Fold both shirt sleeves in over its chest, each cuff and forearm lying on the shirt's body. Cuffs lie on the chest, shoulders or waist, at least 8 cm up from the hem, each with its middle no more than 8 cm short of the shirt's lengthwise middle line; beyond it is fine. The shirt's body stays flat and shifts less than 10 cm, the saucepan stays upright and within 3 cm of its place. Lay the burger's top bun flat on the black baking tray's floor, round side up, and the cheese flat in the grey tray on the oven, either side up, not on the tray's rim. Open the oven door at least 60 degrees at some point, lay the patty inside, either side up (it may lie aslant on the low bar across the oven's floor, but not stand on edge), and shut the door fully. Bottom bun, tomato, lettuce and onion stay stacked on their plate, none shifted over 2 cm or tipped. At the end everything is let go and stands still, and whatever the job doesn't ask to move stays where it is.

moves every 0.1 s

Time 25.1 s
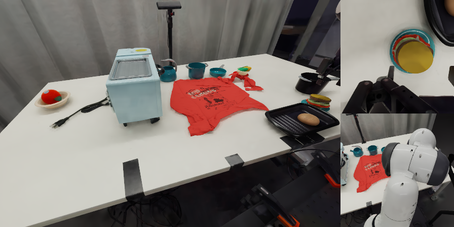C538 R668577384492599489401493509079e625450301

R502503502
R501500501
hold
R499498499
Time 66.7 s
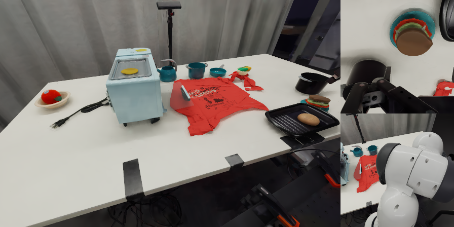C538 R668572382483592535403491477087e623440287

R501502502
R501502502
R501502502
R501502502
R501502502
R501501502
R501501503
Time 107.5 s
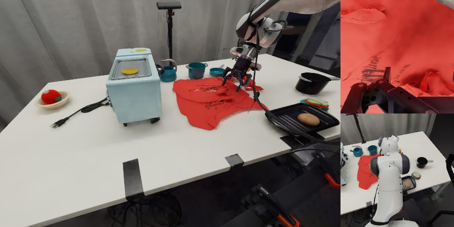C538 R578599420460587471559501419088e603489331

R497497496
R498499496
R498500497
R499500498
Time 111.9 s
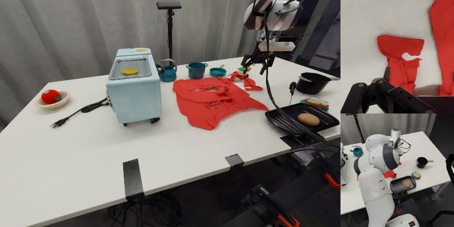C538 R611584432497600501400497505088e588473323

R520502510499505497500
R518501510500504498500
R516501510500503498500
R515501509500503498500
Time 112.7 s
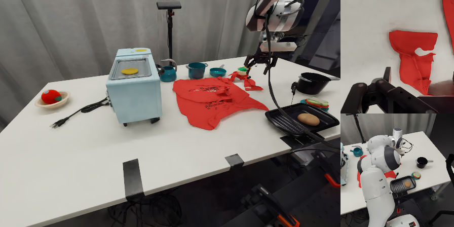C538 R617585434499600500401499510088e589477325

R506499505
R506499504
R506499504
R506499504
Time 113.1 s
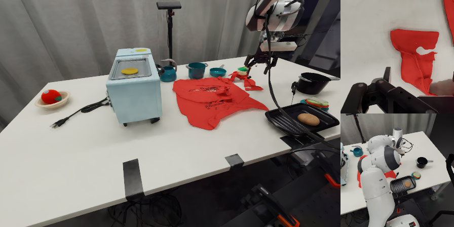C538 R617585435500600500401500510088e589477325

R504500503
R502500502
hold
hold
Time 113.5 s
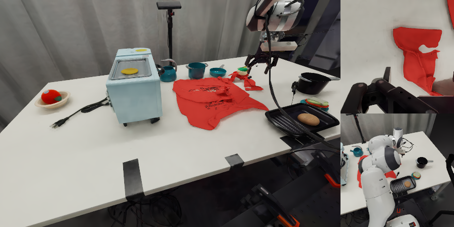C538 R618585436500600500401500511088e590478326

hold
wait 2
R495514498500504501500
R491526498500506501500
R489531498500507501500
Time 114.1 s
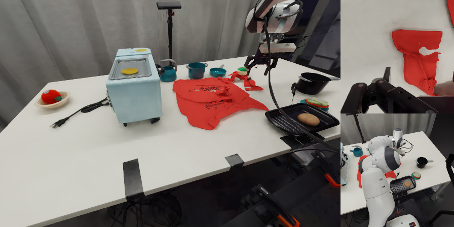C538 R618588434500600499401500514088e589480326

R490534500501505501500
R492531504502503500500
R495526507503502500500
R496518508504501501500
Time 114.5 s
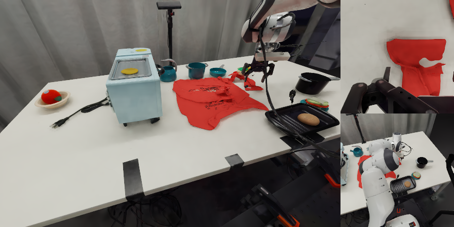C538 R617596433501600497401502517088e588484328

R496514508504501501500
R496512508504501502500
R496512508504501502500
R496512508504500502500
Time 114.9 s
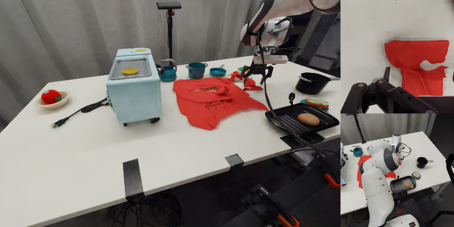C538 R616600433501600497402502517088e588486329

R497513508504500502500
R497513508504500502500
R498512508504500502500
R498509508504500502500
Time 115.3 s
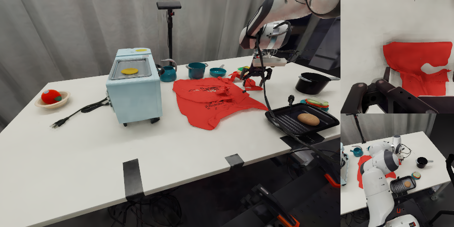C538 R616603433501600497402502517088e588488329

R497506508504500502500
R497503508504500502500
R497502508504500502500
R497502507504500502500
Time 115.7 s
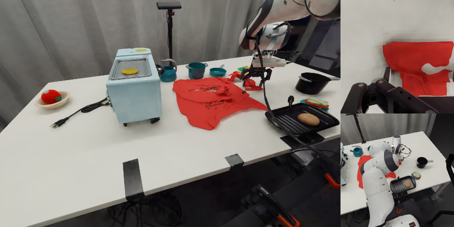C538 R616603433501600497402502517088e588488329

R497503507504500502500
R498503505
R499502502
hold
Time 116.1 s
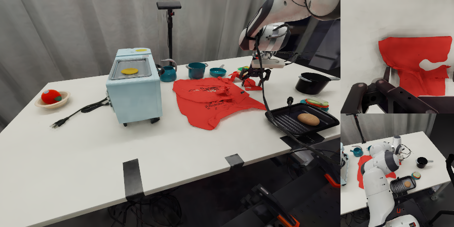C538 R616604435500600500402500518088e589489330

hold
hold
R500500498
R500500498
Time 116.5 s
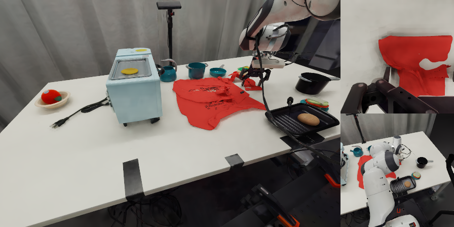C538 R616604435499600501402499517088e589489330

R500500498
R500500498
R500500498
R500499498
hold
R499498499
R499498499
R499498499
R499498499
R499498499
R499498499
R499498499
R499498499499500500494
R499498499499500500494
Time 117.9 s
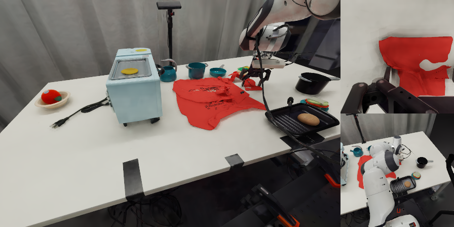C538 R616604435499600501401499517085e589488329

R500497499499500500487
R500497498499500500492
R500496498499500500485
R501496498499500500492
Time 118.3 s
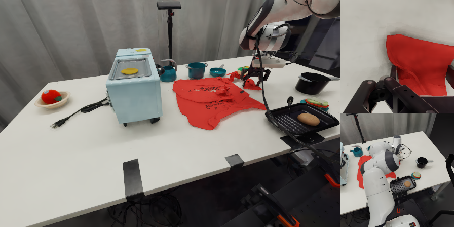C538 R615603435499600501401499517073e589488329

R501496498499500499485
R501497498499500499487
R501498498499500499479
R501498498499500499480
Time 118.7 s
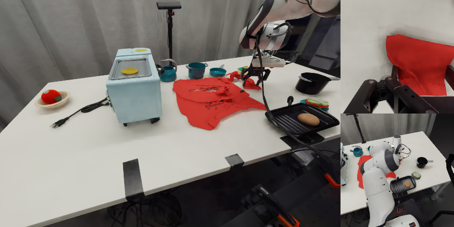C538 R615602435499600501401499517071e589487329

R502499498499500499480
R502499498
R502499498
R502499498
R501499498
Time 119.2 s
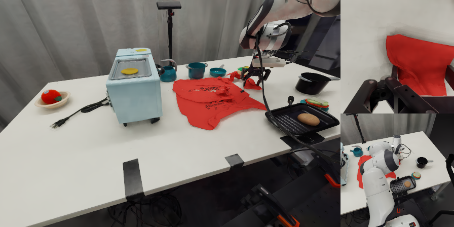C538 R615602435500600501401499517071e588487329

hold
hold
hold
hold
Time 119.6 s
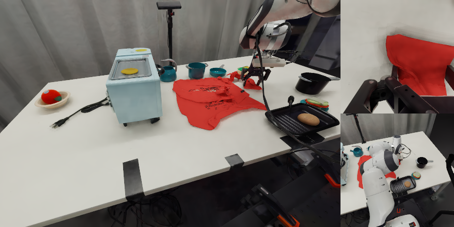C538 R615602435500600500401500517071e588487329

hold
hold
hold
hold
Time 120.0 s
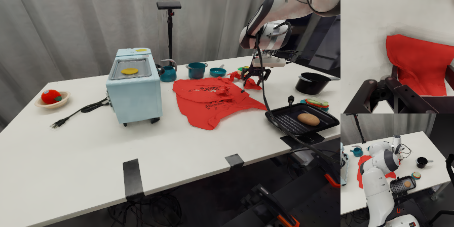C538 R616602435500600500401500517071e588487329

hold
hold
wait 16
R497487501
R495473500
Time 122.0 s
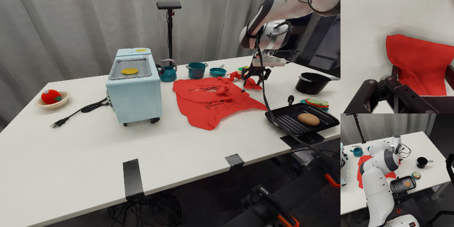C538 R615601435500600500401500517071e588486329

R489461499
R485454497500501500490
R475460492500505500490
R467468488499509500490
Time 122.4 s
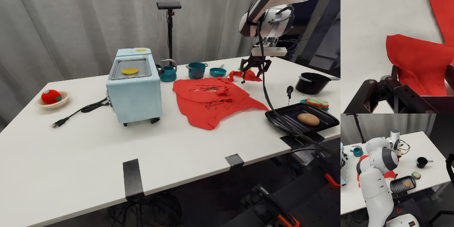C538 R610589435499600501402499520071e586480326

R462476485499511500490
R459482484499512499490
R459484484500513499490
R460485485500513499490
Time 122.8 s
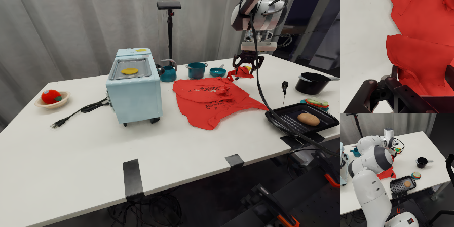C538 R596583432499600500405499531071e579474321

R459488487500514499490
R459490489500514500490
R459492491500514500490
R458497493500514500490
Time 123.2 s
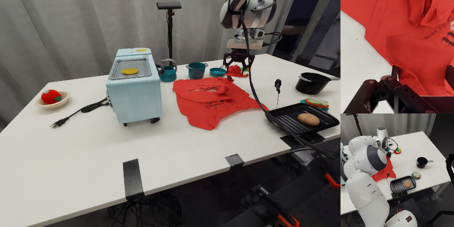C538 R582580429500600500410500544071e573472317

R457501495500515500490
R457505497500515500490
R456508500500515500490
R456512503501515500490
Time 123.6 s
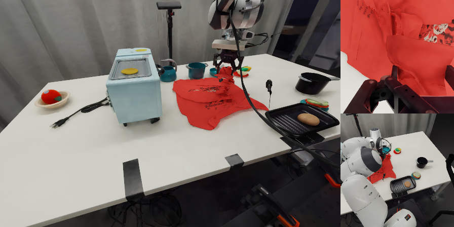C538 R568580426500600499418500557071e568472314

R456515506501515500490
R454517509501515500490
R453518513502515500490
R451518514502514500490
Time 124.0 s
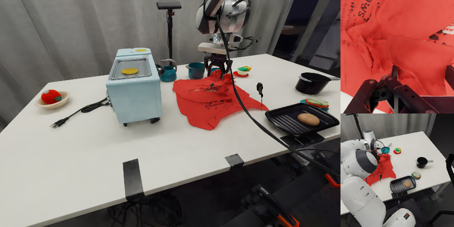C538 R555583425500600499428501569071e563475313

R451520514501514500490
R450521513501514501490
R453521513501513501490
R464518512501510501490
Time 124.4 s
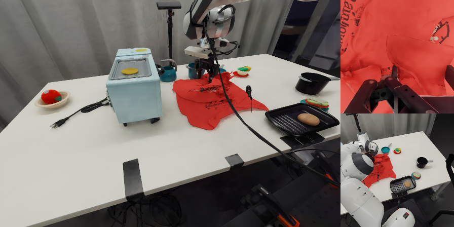C538 R544587425501600499437501578071e559480313

R470520511501506501490
R475521509501503501490
R478522508
R479521507
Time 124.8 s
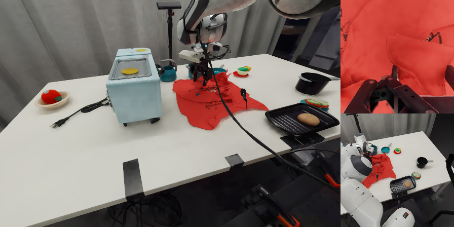C538 R537591425502600499441502581071e557485314

R480519507
R481517507
R482516507
R483515507501500503490
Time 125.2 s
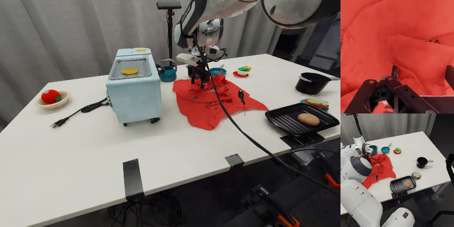C538 R535594425503600499441502581071e556487314

R483515507501500503490
R483514507501500503490
R485513507501500503490
R487511508501500503490
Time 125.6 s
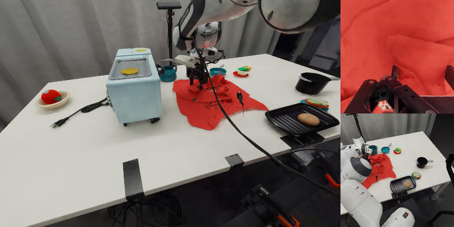C538 R533596424502600499441502581071e555489314

R489509508501500503490
R489508508501500503490
R490508508501500503490
R490508508501500503490
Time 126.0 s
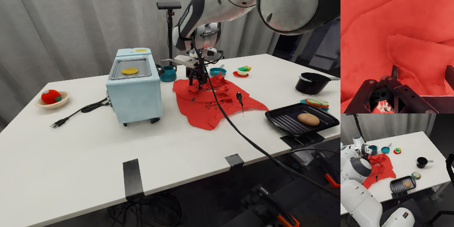C538 R532596424501600499442502581071e555490315

R493508507
R496506506
R499503505
R500500503
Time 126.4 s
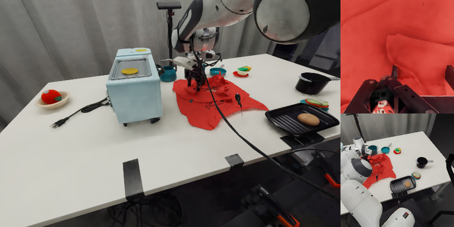C538 R530599426500600500442500581071e555492316

R501498502
R501497500
R501498499
R501499498
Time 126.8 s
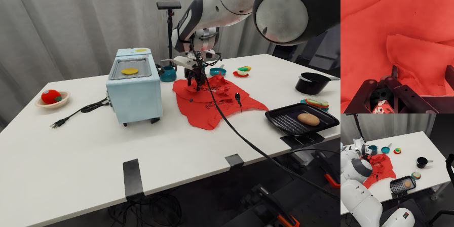C538 R530598427500600500442500581071e555493316

R501499497
R501500497
R501500497
R501500497
R501500497
R501500497
R501500497
R501499498
R501499498
R500499498
R500499498
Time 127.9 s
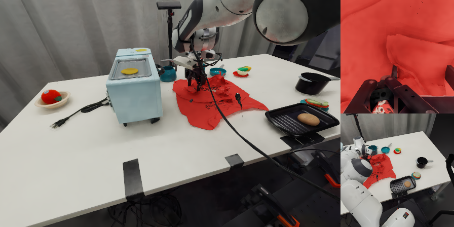C538 R530598426500600500441500581071e555493316

R499499498500500500518
R499499499500500500518
R499498500500500500518
R500498500500500500511
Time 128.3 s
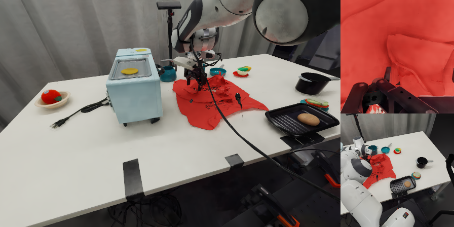C538 R530598426500600500441500581088e555493316

hold
hold
hold
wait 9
R500479500
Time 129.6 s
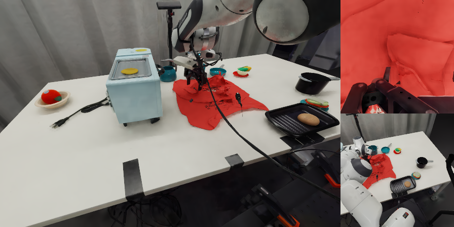C538 R530598426500600500441500581088e555492315

R500459500
R502441496
R505431491
R510431481
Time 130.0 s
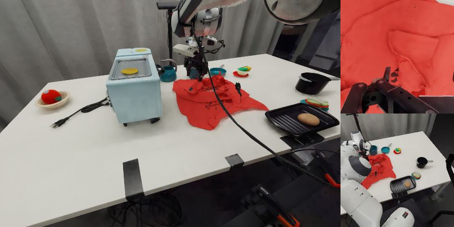C538 R530582426499600500441499581088e556484312

R514435473
R516440466
R517442462
R518443461
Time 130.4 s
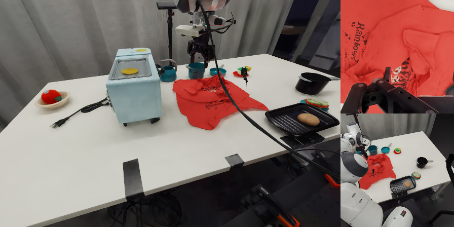C538 R533563419500600500442500581088e557469304

R518442461
R514459472
R509476482
R506492492
